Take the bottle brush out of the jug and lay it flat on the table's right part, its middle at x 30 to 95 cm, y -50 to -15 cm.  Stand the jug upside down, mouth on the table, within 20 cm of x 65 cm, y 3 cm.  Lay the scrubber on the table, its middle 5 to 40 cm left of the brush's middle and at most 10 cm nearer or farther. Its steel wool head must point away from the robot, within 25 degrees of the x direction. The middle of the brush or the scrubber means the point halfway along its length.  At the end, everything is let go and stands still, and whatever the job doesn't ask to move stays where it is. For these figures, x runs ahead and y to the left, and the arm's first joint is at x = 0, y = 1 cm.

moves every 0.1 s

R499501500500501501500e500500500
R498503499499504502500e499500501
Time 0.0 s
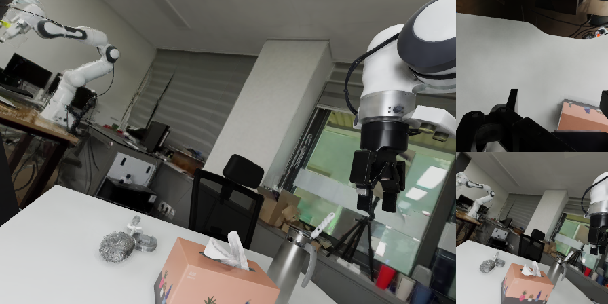C496 R573488352532595501419527447084e617382259

R495506497498508505500e498499503
R492509496496513508500e496499505
R489512496495519512500e495498508
R487514498494525515500e494498510
R484515500493530517500e493498513
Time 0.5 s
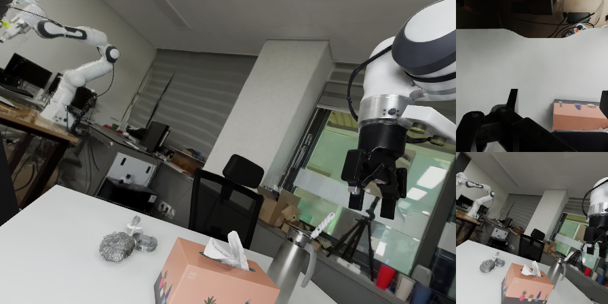C496 R569491349520598490409515462084e616382260

R481515502492534518500e492497515
R479514506491538520500e492497517
R477512511490542521500e492497519
R477509518489546521500e492497520
R479505525487550522500e493498522
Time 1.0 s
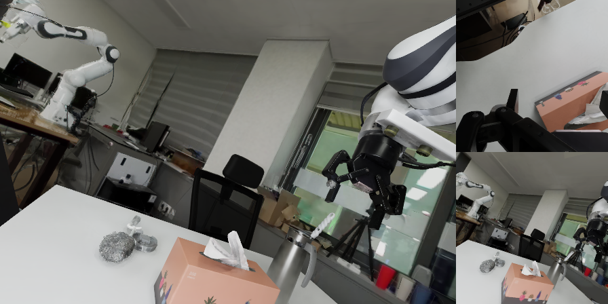C496 R561495352485596477401487511084e613381266

R482502533486552522500e494498523
R486499541486555522500e495498524
R492497549485556522500e496499524
R499495555484557522500e497499524
R508495559483558522500e499499524
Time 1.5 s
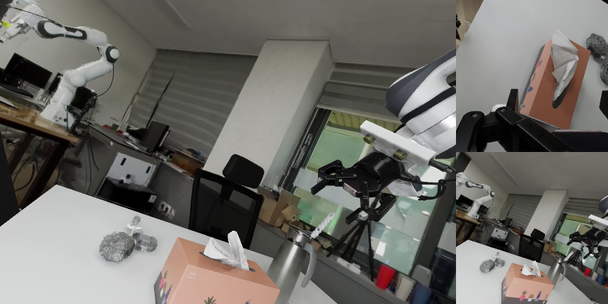C496 R556494368443581486439470573084e612381274

R518495563482558522500e501500524
R528495564481558522500e502500524
R537496564481556522500e503501523
R545498562482555522500e504501522
R552500559482553522500e505501521
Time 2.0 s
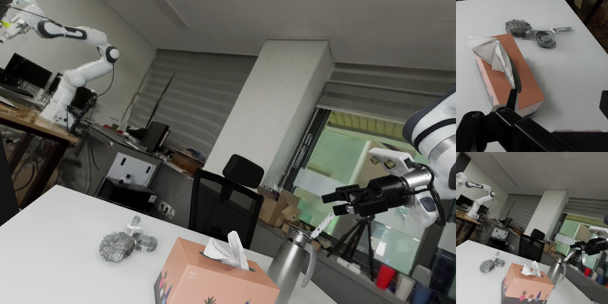C496 R567492391424562520511482598084e612381282

R557502553483550522500e506502519
R560504547484547522500e506502518
R561505540485544521500e506502516
R560507534486540519500e506502514
R556507527488536518500e506502512
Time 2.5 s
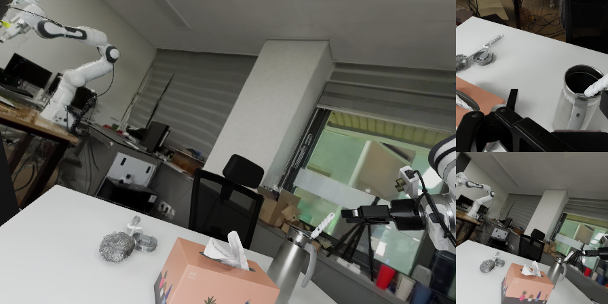C496 R589493408431549553564508577084e615381289

R550507521490531516500e506502510
R543506516492526513500e505501508
R534505511493520510500e504501505
R524503507495514508500e502501503
R514501504496509505500e501500501
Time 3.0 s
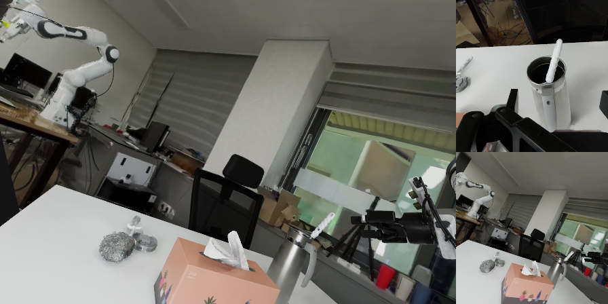C496 R601496413440545566580523556084e616382291

R509500502498506503500
R505500502498504502500
R504500501499503502500
R503500501499503501500
R503500501499503501500
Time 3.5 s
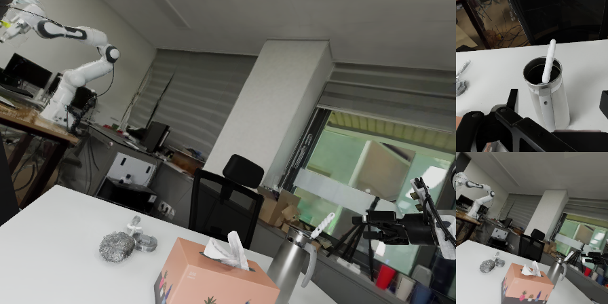C496 R603496413441545567581524554084e616382292

R503500500
hold
hold
hold
hold
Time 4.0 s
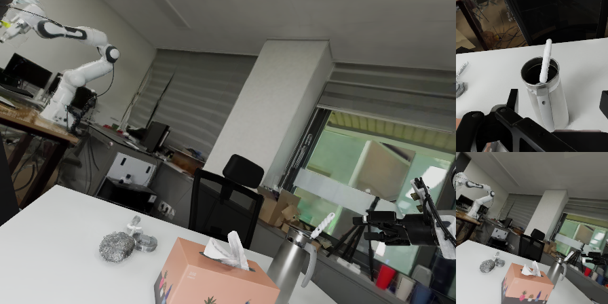C496 R603496414442545568581525552084e616382292

hold
R490504510499501500460
R481508521499501500460
R472513531498502500460
R470516537498501500468
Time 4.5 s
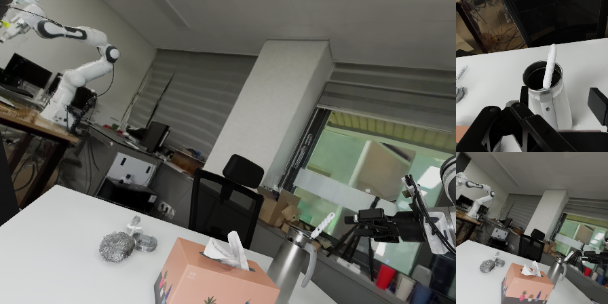C496 R599496417444545569582527550060e616382294

R476516532499500499476
R481517531499500499485
R486516528500500498494
R487515526
R488514523
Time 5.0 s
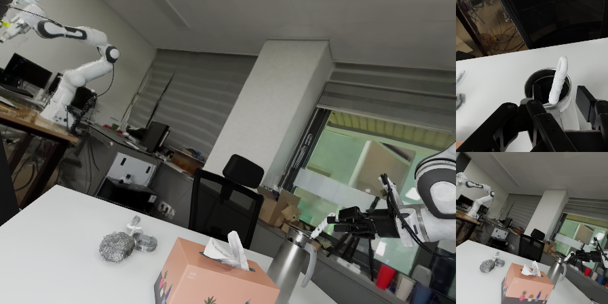C496 R592501425444546569583529548040e616385303

R490512519
R492510517
R493509516
R493508515
R493508514
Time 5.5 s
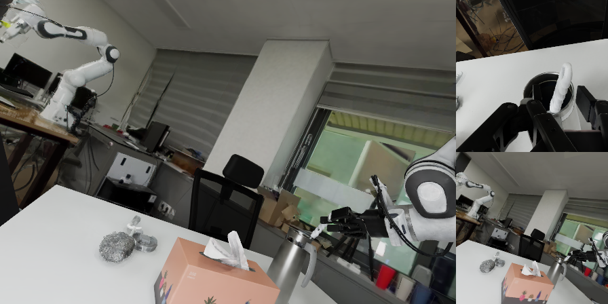C496 R589503429444546569583529548040e616387308

R493509514
R493509512
R495508510
R496506509
R498505507
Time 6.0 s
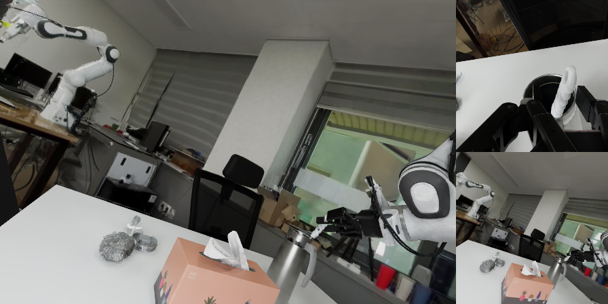C496 R587504431444546569583529548040e616388310

R498504507
R498503506
R498503506
R499503505
R500503504
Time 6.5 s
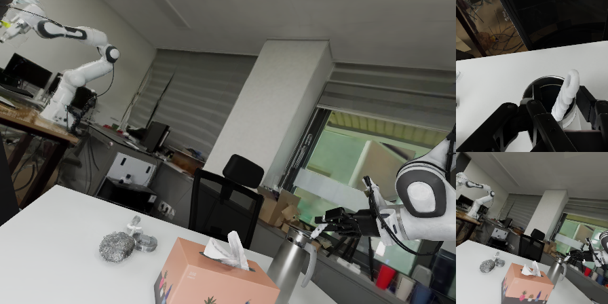C496 R587505432444547568583527549040e616388311

R501502502
R502501501
R502500500
hold
hold
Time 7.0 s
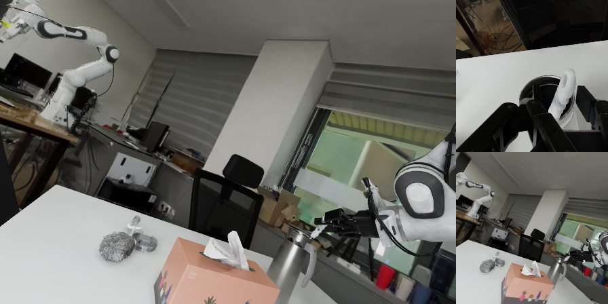C496 R587506432445547569583526549040e616389312

hold
hold
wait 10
R500499499500500501460
R500499499500500501460
R500499499500500501463
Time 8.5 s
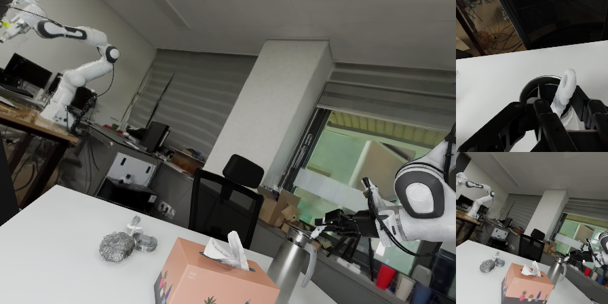C496 R587506432444547569583526549025e616389312

R500499499500500501471
R500499499500500501480
R500499499500500501489
R500499499500500501489
R500499499500500501489
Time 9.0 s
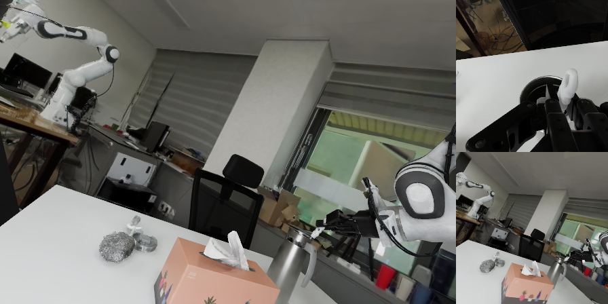C496 R587505432444547569583527549011e616389312

hold
hold
hold
hold
R491490506497500494490
R481482512494500488490
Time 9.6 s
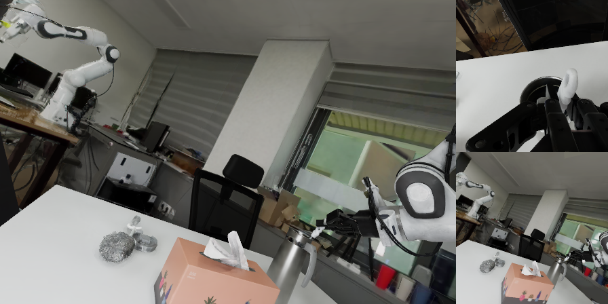C496 R587505432445548568583527549011e615388311

R473472517491499483490
R466464521491497480490
R473457520494494483490
R482454517496491487490
R494454512498488493490
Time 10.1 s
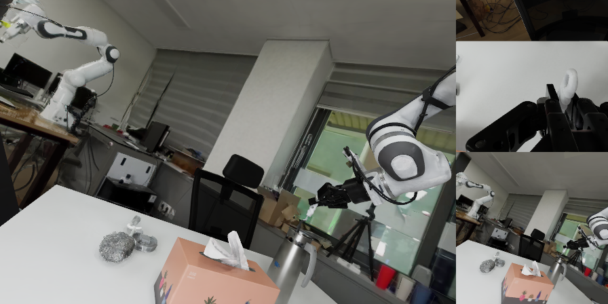C496 R576490437450563559583516554011e611386306

R502454508499486496490
R503453505500484498490
R505452504501483499490
R503451504501482499490
R501450504501482499490
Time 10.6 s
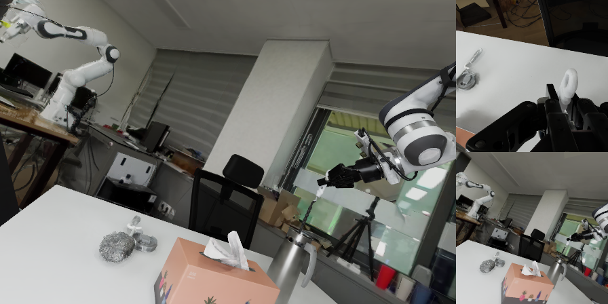C496 R576473437439564547570515570011e613384299

R501450505501482498490
R501451506501482498490
R501451507500482498490
R502452508500482499490
R502452509500482499490
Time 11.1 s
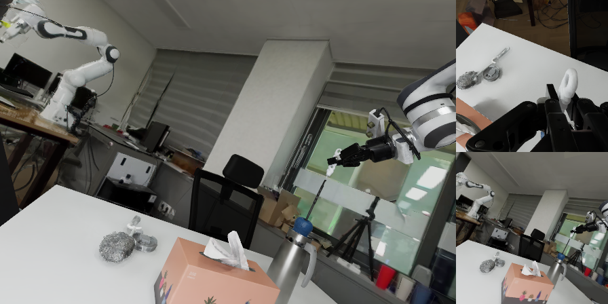C496 R576453435430564532552515584011e615383298

R503453511501481498490
R503456513501482498490
R503460516500483498490
R504476518500488498490
R504490519500493498490
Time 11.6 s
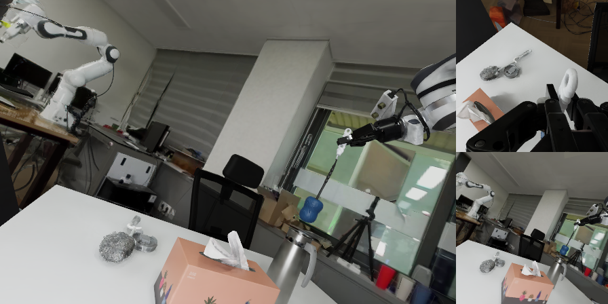C496 R575436433425564518535514593011e616384301

R504502519500496498490
R504506517
R504506515
R504505514
R503503512
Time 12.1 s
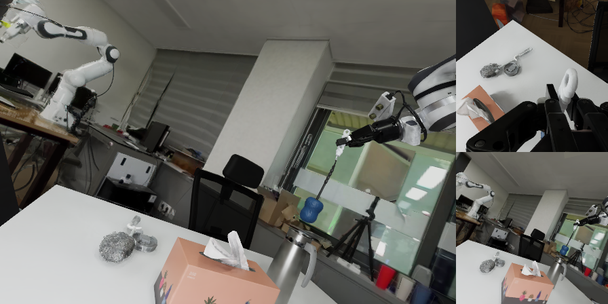C496 R576437436425565516533514593011e617386305

R502501509
R501500505
hold
R499498499
R499499497
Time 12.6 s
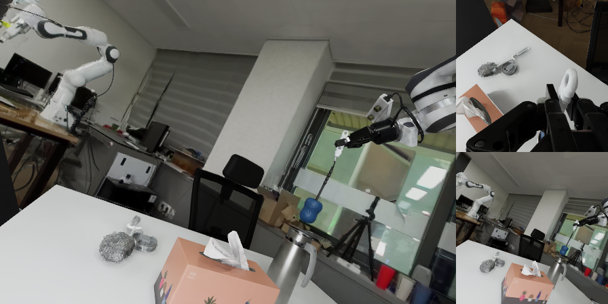C496 R576437438426565516532514594011e618387307

R499499497
R499500497
R500500497
R500500497
R500500497
R500500497
R500500497
R500500497
R500500498
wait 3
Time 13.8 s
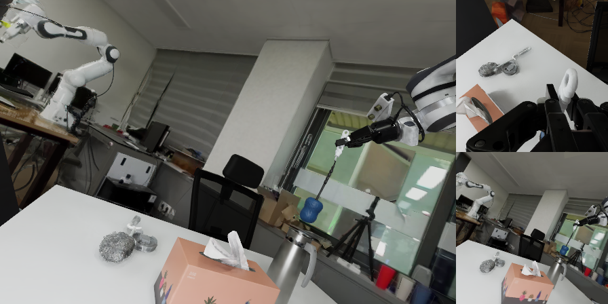C496 R576437438426565516532514594011e617386307

hold
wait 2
R515505501506500494490
R529510502511499488490
R541514501516498482490
R546515500518497480490
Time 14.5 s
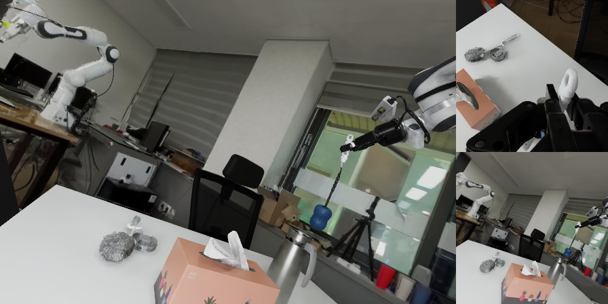C496 R584440439434572522533502594011e617385304

R547518498518495480490
R546521497518493481490
R543527496517489483490
R540532495516487484490
R536537494514485486490
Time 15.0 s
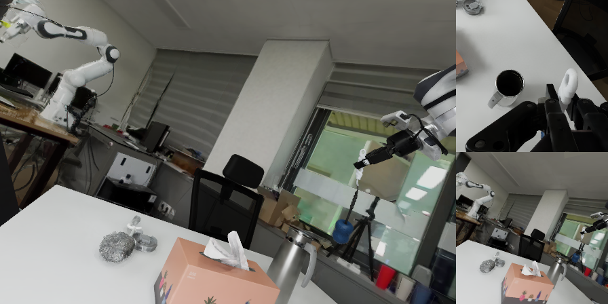C496 R600448438447579531521477595011e617384299

R534539494513483487490
R531540494512482488490
R531540495511481489490
R530540496511481489490
R530541498511481489490
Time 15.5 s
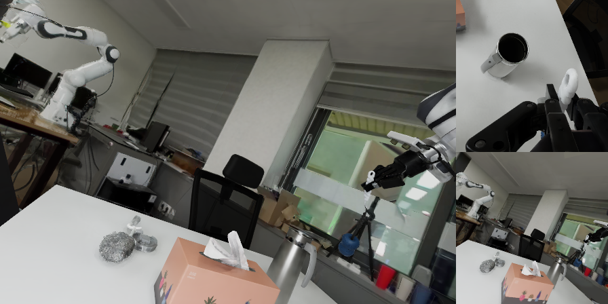C496 R611463434452582530497464593011e618384299

R530542500511481489490
R530543501511481489490
R530543502510480490490
R530543502510480490490
R530543502511480490490
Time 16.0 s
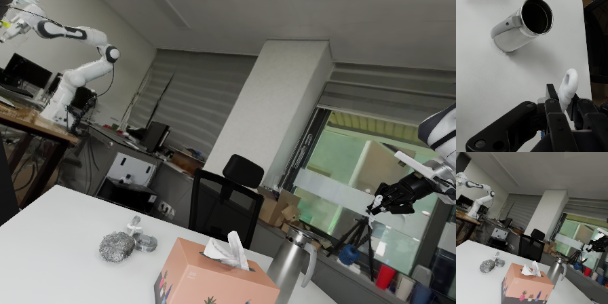C496 R621478431455585529472456585011e621385302

R530543503511481490490
R529543502511481490490
R529542503511481490490
R529542503511481490490
R529542503511481490490
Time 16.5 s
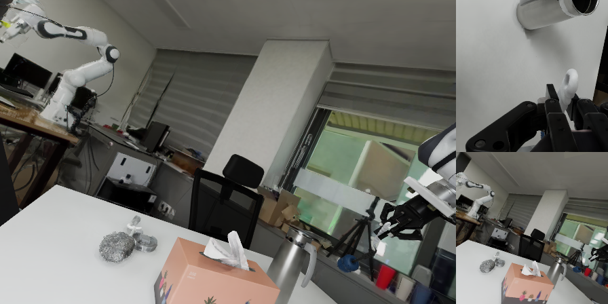C496 R632494429460587528448453571011e624387307

R529542503512481491490
R529542503512481491490
R530542503512481490490
R530543504512481490490
R530543504513481489490
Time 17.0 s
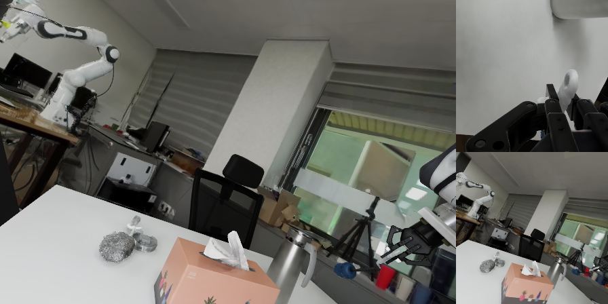C496 R642508427463588530428453551011e627390313

R530543504513481489490
R530543504514481489490
R529543504514481488490
R529543504515482488490
R530544504515482487490
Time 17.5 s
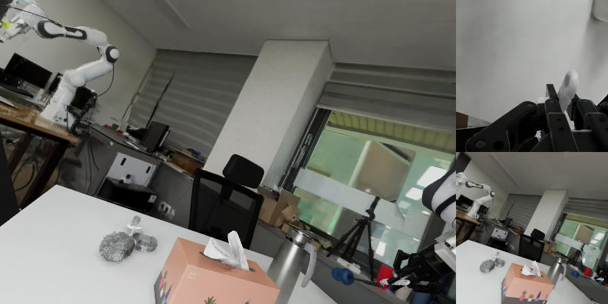C496 R653523425468588536414457527011e633395319

R530544504516482487490
R531544503516481486490
R532544503517481486490
R532544504518482485490
R533544506518482485490
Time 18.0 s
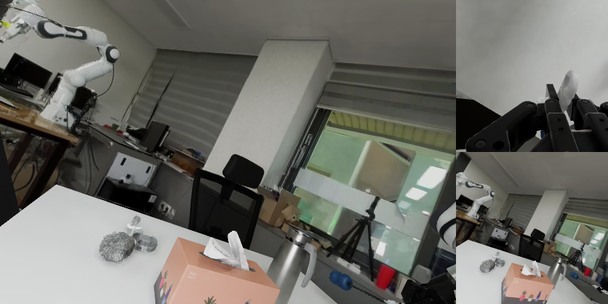C496 R663538422472584546405469500011e642401324

R534544508519482485490
R535545509519482485490
R536545510519483485490
R535548509518484485490
R532548510516485486490
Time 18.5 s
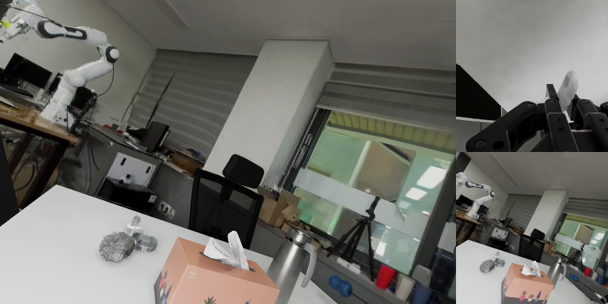C496 R674552420475577558404488475011e654411327

R522538511512489490490
R515535513509492493490
R509532513507495495490
R507530513506496496490
R506527511505497497490
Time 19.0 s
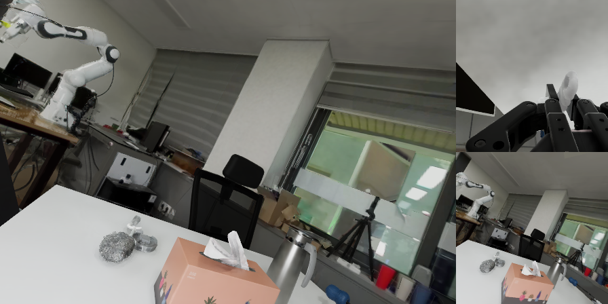C496 R678563421475575562406496467011e661420329

R506525510504498498490
R506523509504499498490
R506521508503499498490
R506519508503499498490
R506518507503499498490
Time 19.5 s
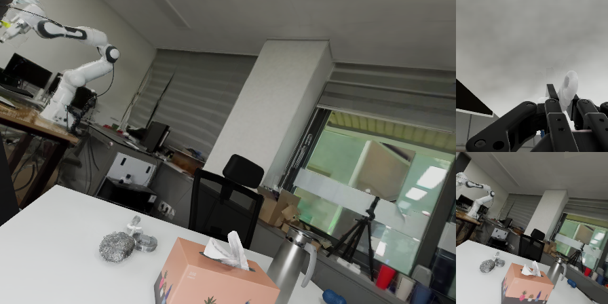C496 R678568422475574563406497466011e664424331

R506518507503499498490
R505518506
R505516505
R505513505
R505511505
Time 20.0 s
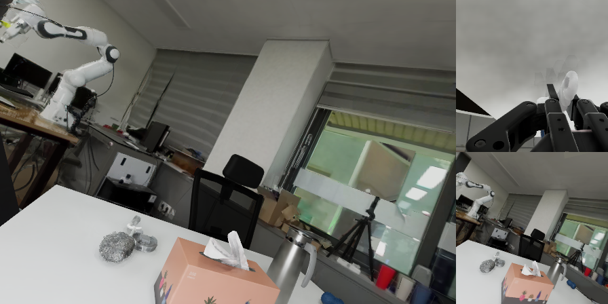C496 R678571422475574563406497466011e665427332

R506509505
R506508505
R505508504
R503507502
R501505502
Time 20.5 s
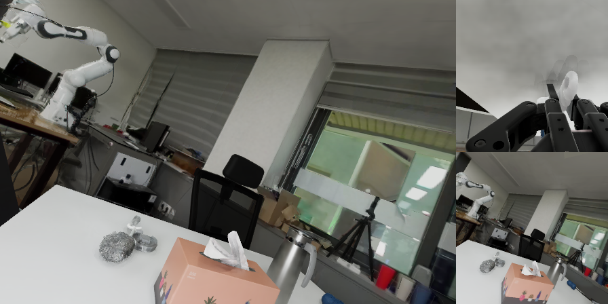C496 R679573423475572565406499465011e665429332

R499502501
hold
hold
R499499499
R499499498
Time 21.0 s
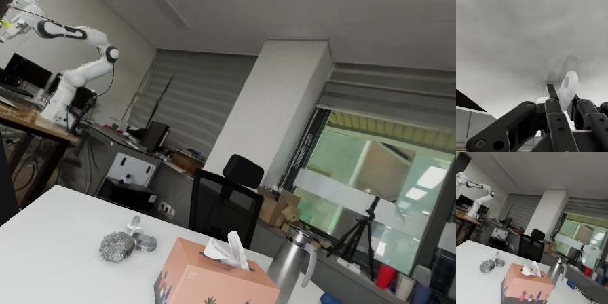C496 R679573424475572565406500465011e665430333

R500499498
R500499498
R500499498
R500499498
R500499498
R500499498
R500499498
R500499498
R500499498
R500498498
R499498498
R499498499
hold
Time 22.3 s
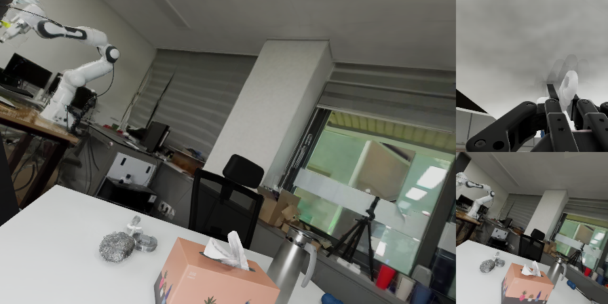C496 R679573423476573564406499465011e665429333

hold
hold
hold
hold
R499500501500500501525
R499500501500500501525
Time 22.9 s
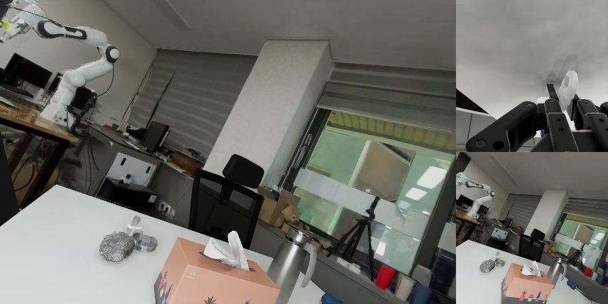C496 R679573423476573564406499465016e665429333

R500500501500500501525
R500500500500499500516
R500500500500499500508
hold
hold
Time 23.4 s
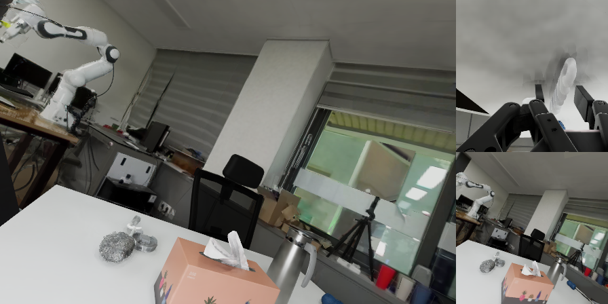C496 R679573423476573564406499465036e665429333

hold
hold
hold
hold
hold
R500486500
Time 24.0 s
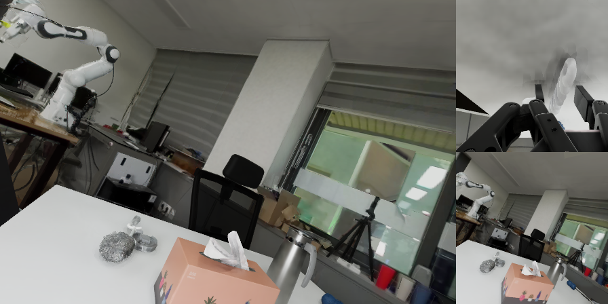C496 R679573423475573564406499465036e664428333

R500471500
R498457500
R495448499501498501500
R481450496503493504500
R469455493505489507500
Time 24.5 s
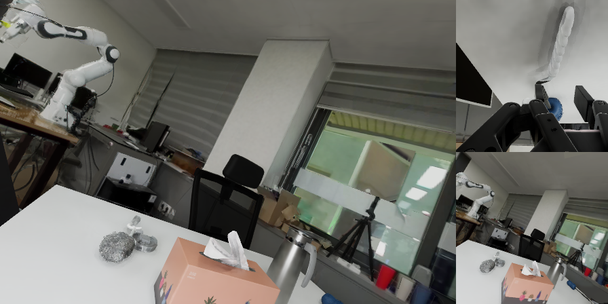C496 R677559425472571564408498461036e661420330

R458468490506485510500
R454477489507483511500
R453483489508482512500
R454485491509482512500
R455485493510482512500
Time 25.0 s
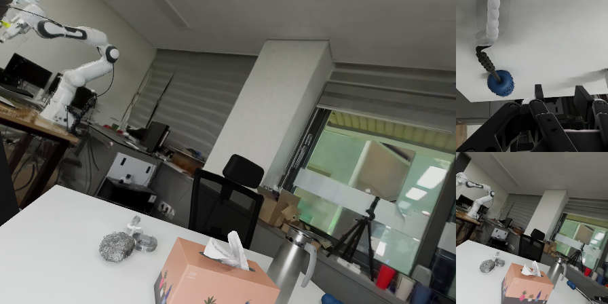C496 R659551422447560560420489441036e660415327

R455485495511481512500
R455486498512481512500
R455488500512481512500
R455491502513481512500
R456493506514482513500
